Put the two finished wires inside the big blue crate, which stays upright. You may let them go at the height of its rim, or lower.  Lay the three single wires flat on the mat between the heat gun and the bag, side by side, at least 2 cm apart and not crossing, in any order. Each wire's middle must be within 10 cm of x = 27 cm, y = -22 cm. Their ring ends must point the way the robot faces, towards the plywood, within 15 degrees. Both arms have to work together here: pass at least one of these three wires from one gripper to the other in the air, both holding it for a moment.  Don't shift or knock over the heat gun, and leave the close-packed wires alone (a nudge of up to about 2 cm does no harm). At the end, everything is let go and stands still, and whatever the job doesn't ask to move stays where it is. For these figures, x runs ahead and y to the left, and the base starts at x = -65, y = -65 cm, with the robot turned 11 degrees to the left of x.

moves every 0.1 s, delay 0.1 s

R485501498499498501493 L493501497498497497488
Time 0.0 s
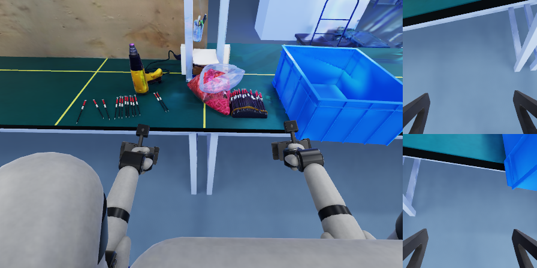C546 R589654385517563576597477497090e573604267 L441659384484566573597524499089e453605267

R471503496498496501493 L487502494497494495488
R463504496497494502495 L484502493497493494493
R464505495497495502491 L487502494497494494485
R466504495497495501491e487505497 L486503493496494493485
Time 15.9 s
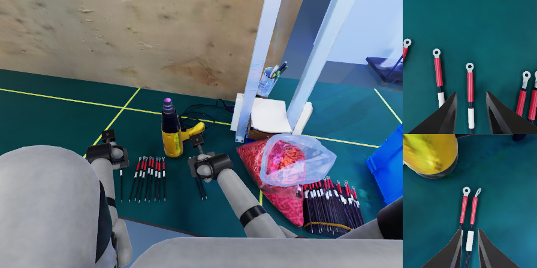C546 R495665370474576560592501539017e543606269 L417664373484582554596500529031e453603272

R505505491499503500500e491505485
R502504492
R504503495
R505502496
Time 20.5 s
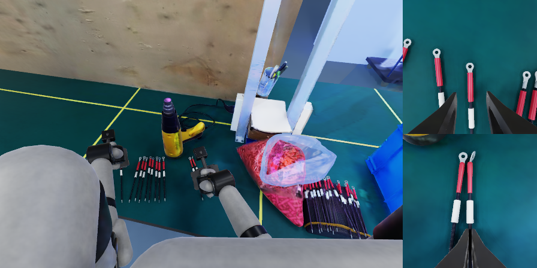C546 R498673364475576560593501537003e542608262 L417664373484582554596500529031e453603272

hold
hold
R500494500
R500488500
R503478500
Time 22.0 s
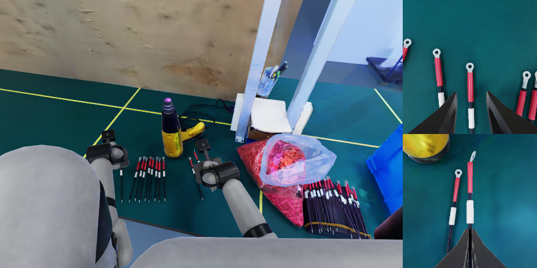C545 R503663364476576561593501537003e547608260 L419663373484582554596500529031e456602272

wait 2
R517488500501503500498
R535475501502506501498
R549466504503508501498
R554467504503509500498
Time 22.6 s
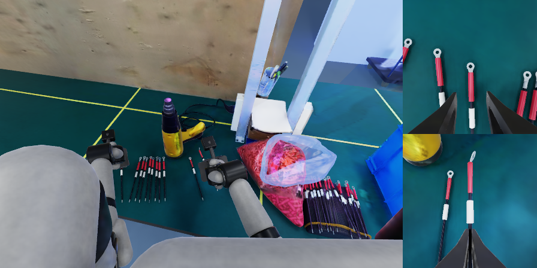C545 R513654364479574564595501531003e550609257 L419663373484582554596500529031e456602272

R552467502503508500498
R550467501503508500498
R552466502503508500498
R551465502503508501498
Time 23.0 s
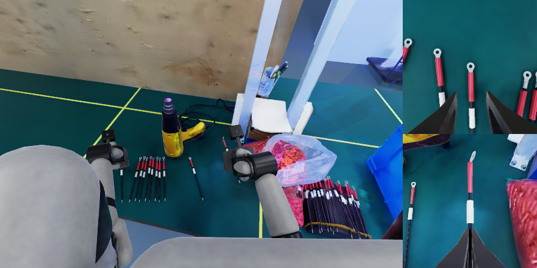C545 R533641365486572568598500520003e555610253 L419663373484582554596500529031e456602272

R552465502503508501498
R551466501503508501498
R544472499503507500498
R537477499503506500498
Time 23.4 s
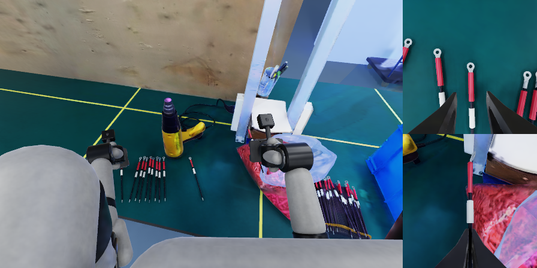C545 R553629364493569572600500509003e559611252 L419663373484582554596500529031e456602272

R533480498503505501498
R525486499502504500498
R524487497501505500498
R528487494500507500498
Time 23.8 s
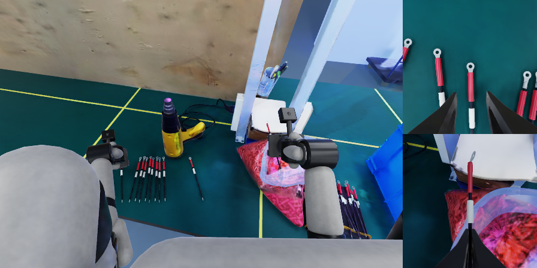C545 R563624363497568573600501503003e561611252 L420663373484582554596500529031e456602272

R538481494502509500498
R525486497502506500498
R524488495501506500498
R529488492501507500498
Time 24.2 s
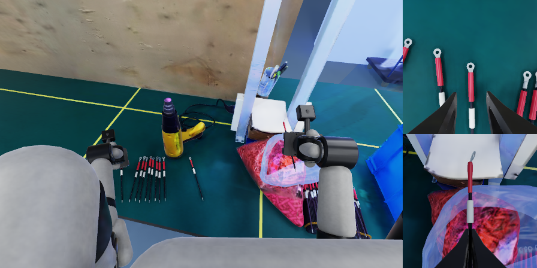C545 R574619360505568573600500494003e563611252 L419663373484582554596500529031e456602272

R538484491502509500498
R528489494501507499498
R528490493501507498498
R531488492501508499498
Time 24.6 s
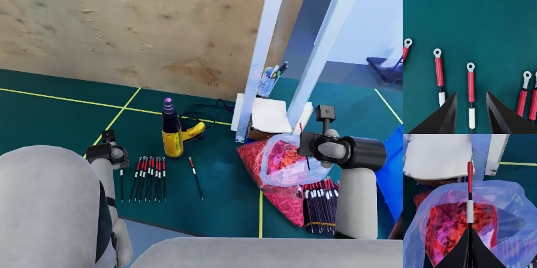C545 R584616357509567573599503485003e567610251 L420663373484582554596500529031e456602272

R542487488501510497498
R527489493501507498498
R527489493501507498498
R532488491501508499498
